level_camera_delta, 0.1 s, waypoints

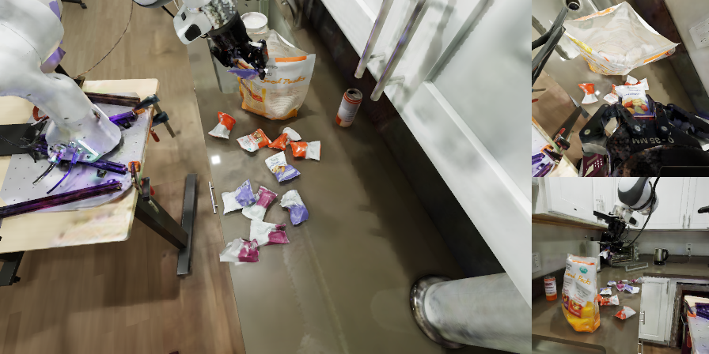R -32 432 529, 35 92 14, 88 -28 -40, 55. Camera 703, 0 88 47, 100 0 0

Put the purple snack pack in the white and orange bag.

R513449555476509493460
